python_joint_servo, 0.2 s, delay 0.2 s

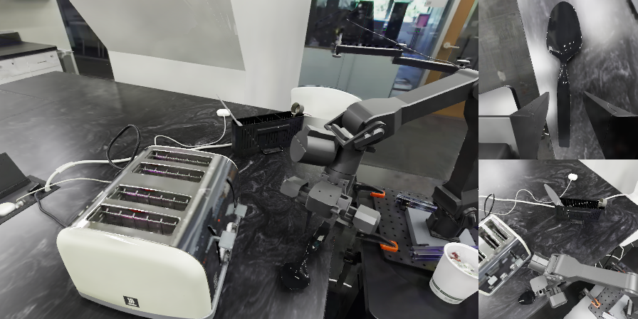R joints 29 104 82 -54 -14 -43, 322 225 52, 10 33 -94, 96 -28 0, 43. Camera 361 618 468, 27 -79 -55, -94 -34 3
arm.servo_j([0.504, 1.806, 1.437, -0.946, -0.248, -0.747])
arm.gripper.move(0.043)

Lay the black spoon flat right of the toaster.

arm.servo_j([0.538, 1.853, 1.366, -0.831, -0.231, -0.717])
arm.gripper.move(0.044)
